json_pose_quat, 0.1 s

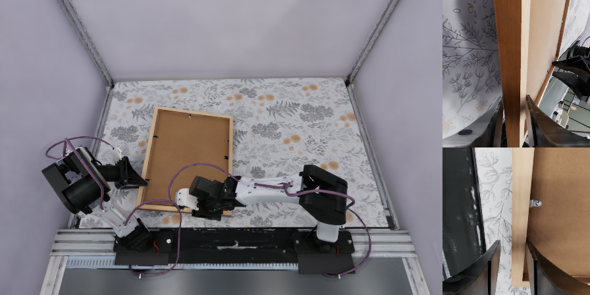R 93 82 40, -2 46 -89, 100 0 -2, 30. L 193 325 71, 25 -77 -58, -1 -60 80, 24. Camera -158 19 959, 49 2 -87, 1 -100 -2
{"right": {"position": [0.093, 0.082, 0.040], "rotation": [0.173, -0.689, -0.685, -0.159], "gripper": 0.030}, "left": {"position": [0.193, 0.325, 0.071], "rotation": [0.442, 0.888, 0.050, 0.116], "gripper": 0.024}}

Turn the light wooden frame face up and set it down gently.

{"right": {"position": [0.094, 0.081, 0.041], "rotation": [0.172, -0.697, -0.676, -0.168]}, "left": {"position": [0.190, 0.319, 0.080], "rotation": [0.457, 0.881, 0.055, 0.108], "gripper": 0.000}}
